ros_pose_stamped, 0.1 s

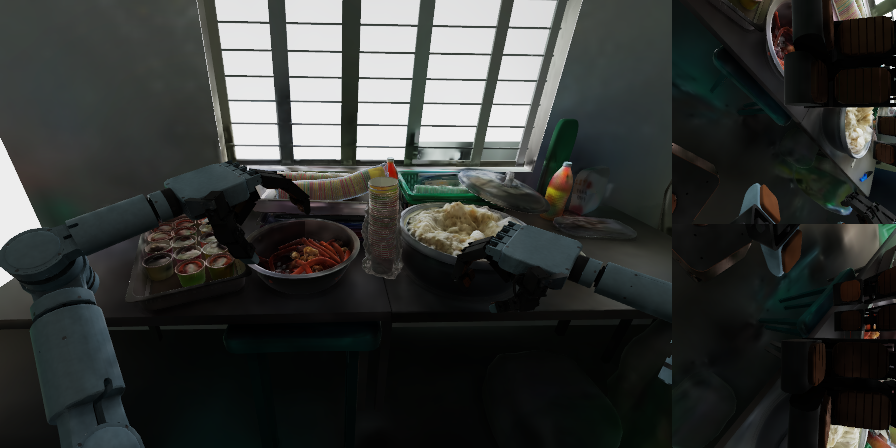R 503 -262 255, 6 12 -99, -92 -38 -10, 50, tips -74 -70 111, -82 -129 117, -61 -143 115, -14 -81 61, 5 -92 53. L 514 116 367, 7 -23 -97, 87 -46 17, 115, tips -79 57 118, -103 183 107, -80 198 102, -12 82 61, 8 92 53. Base. Camera 50 -1 617, 90 0 -44, 0 -100 0
right_pose: {position: {x: 0.5028, y: -0.2622, z: 0.2546}, orientation: {x: -0.829, y: 0.555, z: 0.006, w: 0.067}}
right_gripper: {position: 0.0499}
right_thumb: {thumb_x: -0.0741, thumb_y: -0.0705, thumb_z: 0.1105}
right_index: {index_x: -0.0823, index_y: -0.1290, index_z: 0.1172}
right_middle: {middle_x: -0.0606, middle_y: -0.1432, middle_z: 0.1153}
right_ring: {ring_x: -0.0140, ring_y: -0.0813, ring_z: 0.0613}
right_little: {little_x: 0.0054, little_y: -0.0918, little_z: 0.0525}
left_pose: {position: {x: 0.5137, y: 0.1160, z: 0.3669}, orientation: {x: 0.853, y: 0.507, z: -0.028, w: 0.118}}
left_gripper: {position: 0.1147}
left_thumb: {thumb_x: -0.0791, thumb_y: 0.0569, thumb_z: 0.1178}
left_index: {index_x: -0.1032, index_y: 0.1832, index_z: 0.1074}
left_middle: {middle_x: -0.0798, middle_y: 0.1980, middle_z: 0.1023}
left_ring: {ring_x: -0.0120, ring_y: 0.0823, ring_z: 0.0612}
left_little: {little_x: 0.0083, little_y: 0.0917, little_z: 0.0529}
base: {forward: 0.0000, left: 0.0000, turn_left: 0.000}

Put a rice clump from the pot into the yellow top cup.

right_pose: {position: {x: 0.5028, y: -0.2622, z: 0.2548}, orientation: {x: -0.829, y: 0.555, z: 0.005, w: 0.067}}
right_gripper: {position: 0.0500}
right_thumb: {thumb_x: -0.0738, thumb_y: -0.0707, thumb_z: 0.1102}
right_index: {index_x: -0.0825, index_y: -0.1295, index_z: 0.1173}
right_middle: {middle_x: -0.0607, middle_y: -0.1435, middle_z: 0.1153}
right_ring: {ring_x: -0.0141, ring_y: -0.0815, ring_z: 0.0617}
right_little: {little_x: 0.0054, little_y: -0.0919, little_z: 0.0527}
left_gripper: {position: 0.1163}
left_thumb: {thumb_x: -0.0784, thumb_y: 0.0574, thumb_z: 0.1175}
left_index: {index_x: -0.1032, index_y: 0.1832, index_z: 0.1075}
left_middle: {middle_x: -0.0795, middle_y: 0.1975, middle_z: 0.1026}
left_ring: {ring_x: -0.0120, ring_y: 0.0823, ring_z: 0.0611}
left_little: {little_x: 0.0083, little_y: 0.0917, little_z: 0.0528}
base: {forward: 0.0097, left: -0.0030, turn_left: 0.001}
